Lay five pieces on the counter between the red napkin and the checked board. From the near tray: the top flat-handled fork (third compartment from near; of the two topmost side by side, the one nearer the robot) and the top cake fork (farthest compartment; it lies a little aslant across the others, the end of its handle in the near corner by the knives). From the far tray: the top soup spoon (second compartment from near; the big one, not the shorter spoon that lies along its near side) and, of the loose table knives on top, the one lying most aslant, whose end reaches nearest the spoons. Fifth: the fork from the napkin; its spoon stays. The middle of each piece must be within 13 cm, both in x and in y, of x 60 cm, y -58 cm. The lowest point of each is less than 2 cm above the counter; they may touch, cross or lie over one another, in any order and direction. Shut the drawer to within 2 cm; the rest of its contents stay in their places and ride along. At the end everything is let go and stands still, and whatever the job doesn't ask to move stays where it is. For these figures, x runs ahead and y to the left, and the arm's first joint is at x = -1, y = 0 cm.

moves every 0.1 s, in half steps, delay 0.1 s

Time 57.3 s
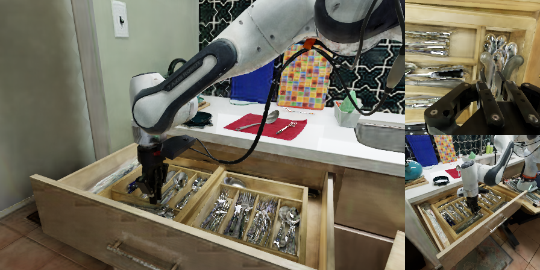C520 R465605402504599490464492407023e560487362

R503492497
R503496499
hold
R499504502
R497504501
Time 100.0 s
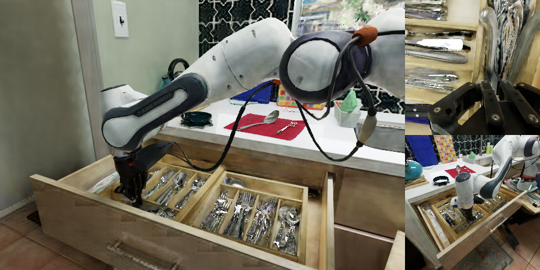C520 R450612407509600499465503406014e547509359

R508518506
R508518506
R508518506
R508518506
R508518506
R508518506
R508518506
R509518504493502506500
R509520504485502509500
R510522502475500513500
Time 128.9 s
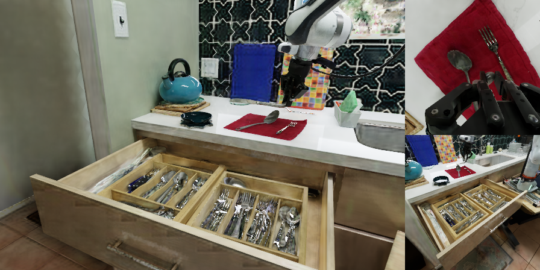C520 R578551480487597521530524408020e609455353

R574500564502502495490
R564500553
R568502554502502496490
R571502556500504496490
R576502560501504494490
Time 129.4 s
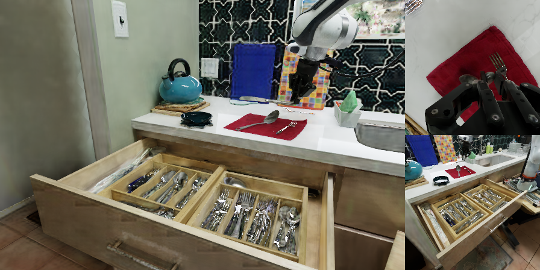C520 R591551491489596524528527408020e612458360

R564502548500502496490
R567502552500502496490
R569502553500502496490
R577500558500504496490
R564500548498504495490
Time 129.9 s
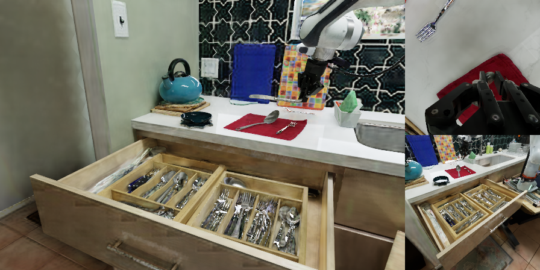C520 R601551499490596527527528408020e614462365

R567504552498502495490
R567506556498502495490
R575506562
R564506553498502495490
R561520556
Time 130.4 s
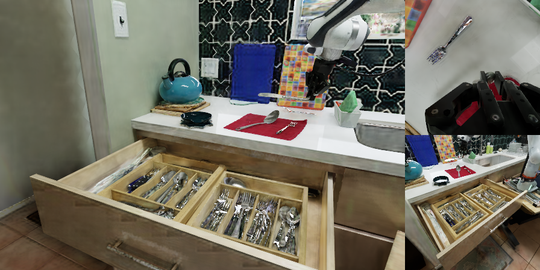C520 R613551509491596528525529408020e618467372

R557534558
R557546563
R550558560
R539562550
R528558541
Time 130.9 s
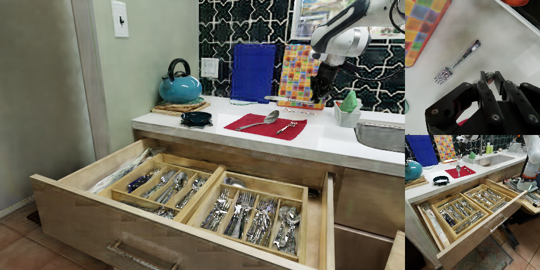C520 R622558518491596528524529407020e621476381

R517540530
R512530523
R510524517
R508522512
R506518507
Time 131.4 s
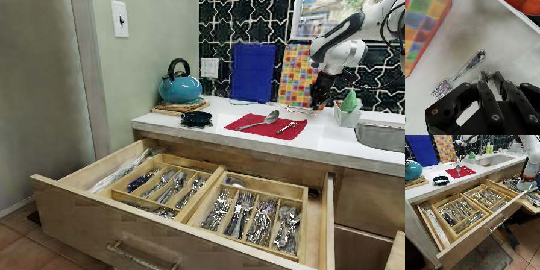C520 R624566523491596528524529407020e622484386

R506516507
R503516508
R503514508
R503516508
R503518508
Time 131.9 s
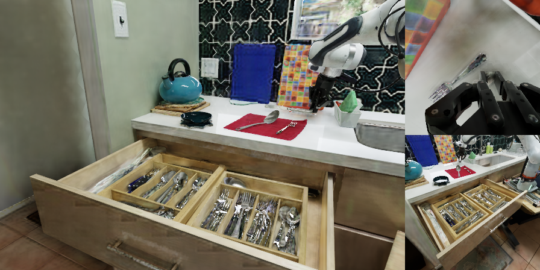C520 R624569524491596527524528407020e622486388

R503516508
R504510506501500494514
R504506506501500494510
R504502506502500495510
R504502506502500495500
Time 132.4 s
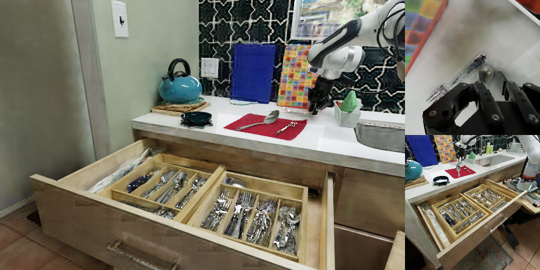C520 R624570524491596527524528407029e622487389

R505504504501500494500
R504504502
R504504502
R504504502
R504502502
